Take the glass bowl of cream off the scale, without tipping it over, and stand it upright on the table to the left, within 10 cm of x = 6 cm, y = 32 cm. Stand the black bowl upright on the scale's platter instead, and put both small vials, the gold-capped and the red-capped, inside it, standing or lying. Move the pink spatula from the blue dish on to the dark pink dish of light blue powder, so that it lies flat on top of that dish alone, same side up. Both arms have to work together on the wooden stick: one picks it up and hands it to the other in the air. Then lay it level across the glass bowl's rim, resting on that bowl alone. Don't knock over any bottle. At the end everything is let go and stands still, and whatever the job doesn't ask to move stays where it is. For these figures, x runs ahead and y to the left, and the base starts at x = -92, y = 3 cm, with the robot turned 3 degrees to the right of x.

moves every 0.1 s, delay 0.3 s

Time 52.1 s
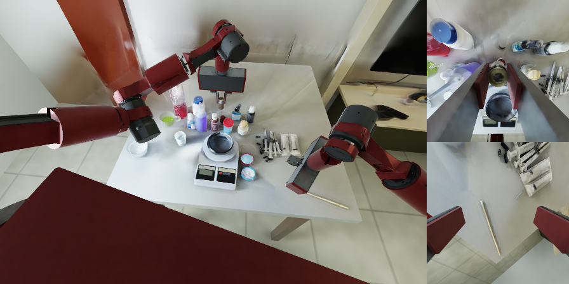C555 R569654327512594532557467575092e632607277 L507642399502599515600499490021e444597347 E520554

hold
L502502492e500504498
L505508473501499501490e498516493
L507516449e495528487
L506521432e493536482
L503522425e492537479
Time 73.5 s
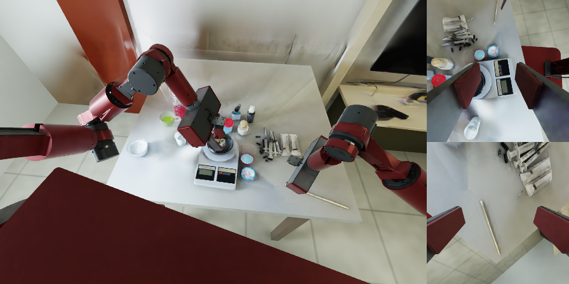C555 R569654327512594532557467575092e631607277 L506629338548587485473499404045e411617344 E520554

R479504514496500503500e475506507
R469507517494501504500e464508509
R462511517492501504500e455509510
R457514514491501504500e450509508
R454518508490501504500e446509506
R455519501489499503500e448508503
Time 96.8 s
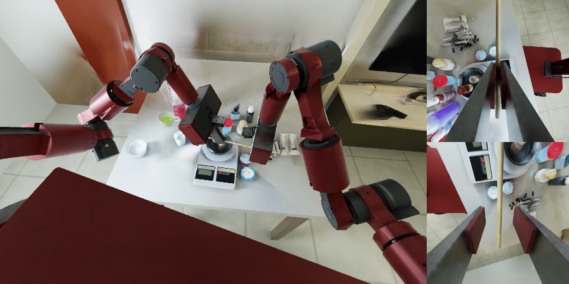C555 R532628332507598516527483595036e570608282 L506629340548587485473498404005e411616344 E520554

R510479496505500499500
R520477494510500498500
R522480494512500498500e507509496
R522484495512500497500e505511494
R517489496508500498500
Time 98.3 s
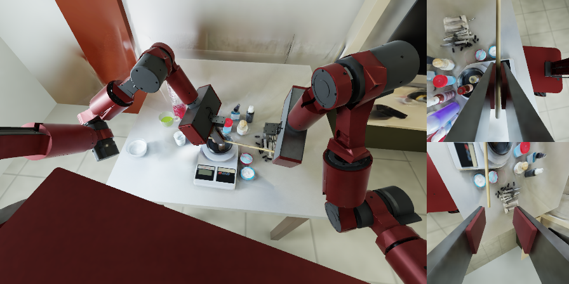C555 R544613329511592537525462589036e573611281 L506629340548587485473498404005e410617344 E520554

L477516516497500496496e474519484
L468521519497499496496e467522478
L460525522498498495496e460524472
L451530523499498494496e455525466
L442531523501497494496e452522462
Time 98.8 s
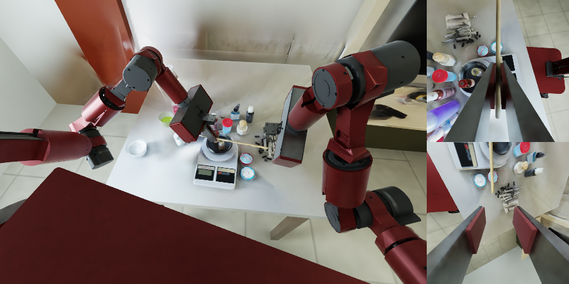C555 R544613329511592537525462589036e572611280 L499634346553583483472498404005e401623338 E520554

L434532522503497496496e450518459
L428531520505497498496e451512457
L423529518507496499496e451508455
L421526514508497500496e453503455
L422521510509498502496e456498458
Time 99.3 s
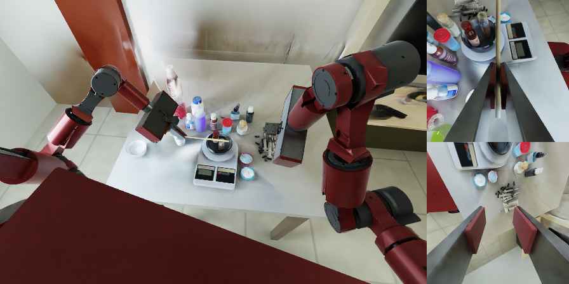C555 R544613329511592537525462589036e572611280 L469649358561578488476504403005e378634319 E520554

L425515507510499503496e461494461
L432510504510500504496e466491466
L442505503509501504496e472490472
L453503500507501504496e478490478
L466500500505501504496e484492484
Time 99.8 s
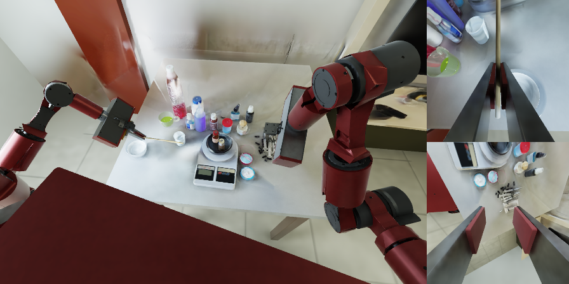C555 R544613329511592537525462589036e572611280 L428660365560580504478521405005e355634298 E520554

L480499500503501503496e491495492
L493500500e496498496
hold
hold
hold
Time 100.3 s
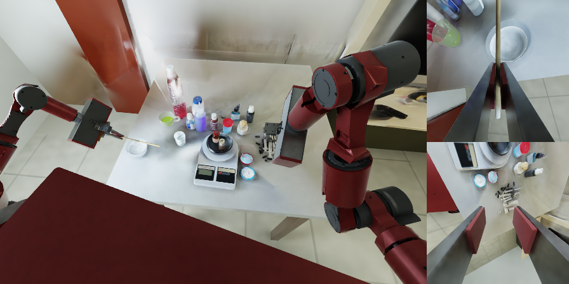C555 R544613329511592537525462589036e572611280 L409661366555582512475530408005e346630288 E520554

hold
L499503499
L498505499
L498506499500499499496
L498505499
L499505499
L500505500
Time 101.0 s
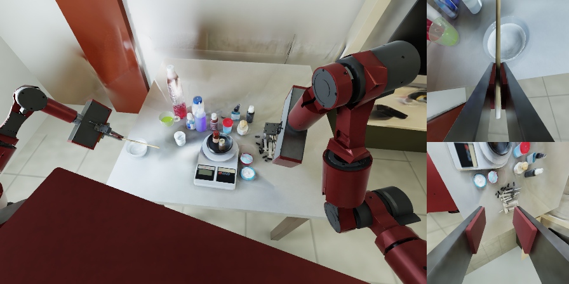C555 R544613329511592537525462589036e572611280 L409662365555582512474530408005e345630288 E520554

L500504500
L500503500
L500503500
L500503500
L500503500
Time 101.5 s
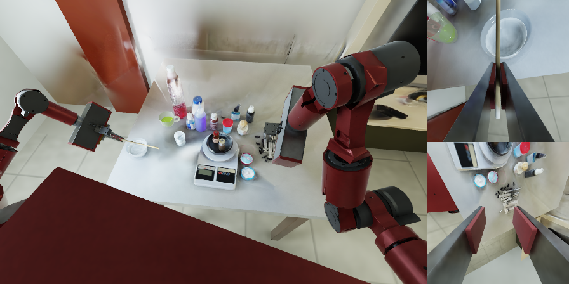C555 R544613329511592537525462589036e572611280 L408664365556582512475531408005e346631286 E520554

L500503500
L500502500
L500502500
L500502500
L500502500
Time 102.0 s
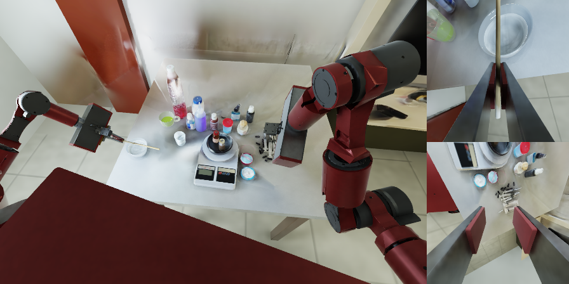C555 R544613329511592537525462589036e572611280 L408666365556582512476531408005e346632285 E520554

L500503500
L500503500
L500502499
L500502499
L500502500
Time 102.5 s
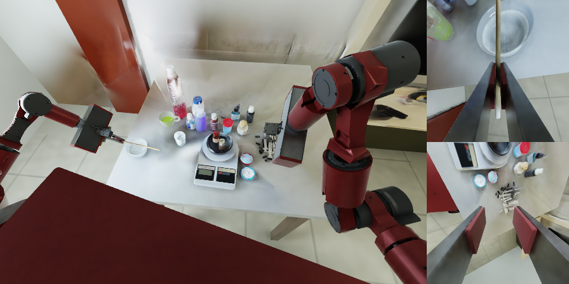C555 R544613329511592537525462589036e572611280 L408667365556582512475531408005e347632285 E520554

hold
hold
hold
hold
hold
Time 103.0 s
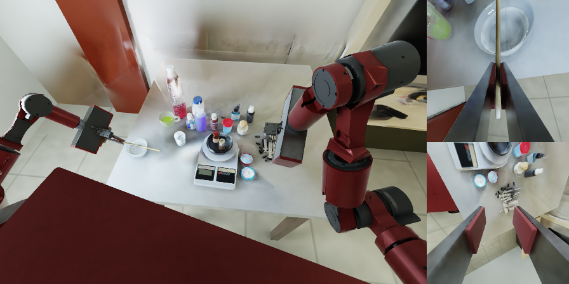C555 R544613329511592537525462589036e572611280 L408668365556582512476531408005e347632284 E520554

L500500500500500500526
L500499500500500500526
L499499500500500500509
hold
L496494499
L493489498
L488483499
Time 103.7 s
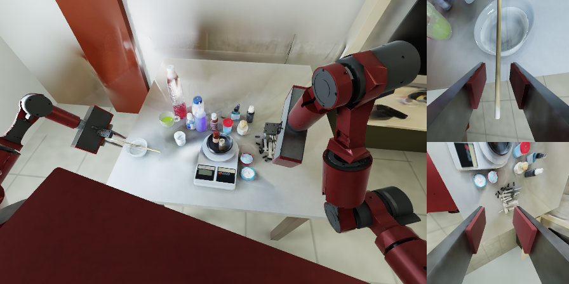C555 R544613329511592537525462589036e572611280 L408668365556582512475531408030e347632284 E520554

L485478500
L485477503
L485479504
L489484503
L493489502
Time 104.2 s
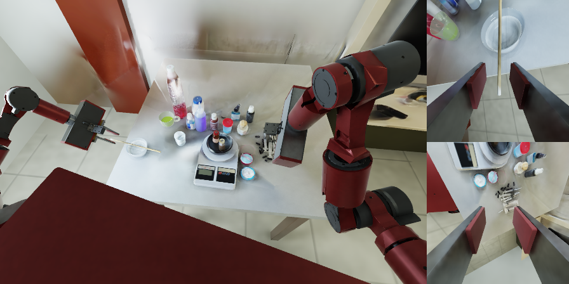C555 R544613329511592537525462589036e572611280 L403661365556582512475531408030e343629285 E520554

L496494501
L499498501
hold
hold
hold
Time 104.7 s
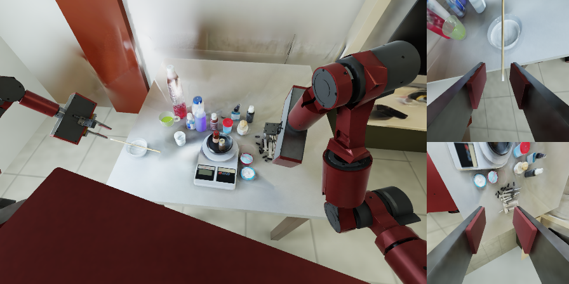C555 R544613329511592537525462589036e572611280 L399655366556582512475531408030e340626287 E520554

hold
hold
hold
hold
hold
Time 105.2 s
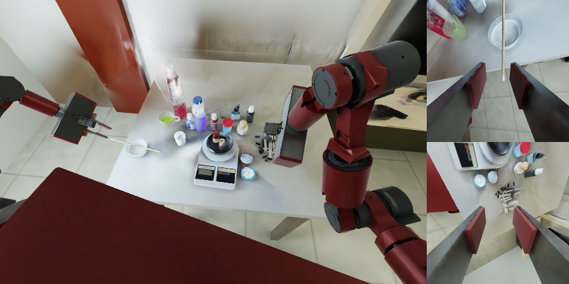C555 R544613329511592537525462589036e572611280 L398655366556582513475531408030e340625287 E520554

hold
hold
hold
hold
hold
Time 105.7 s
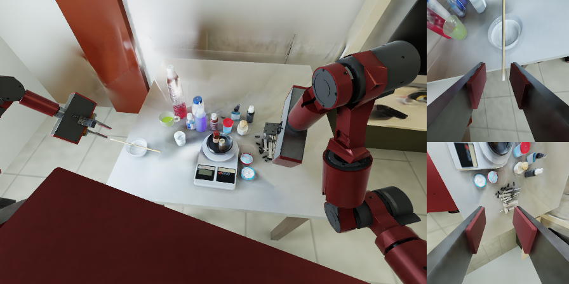C555 R544613329511592537525462589036e572611280 L398655366556582513475531408030e340625287 E520554

done
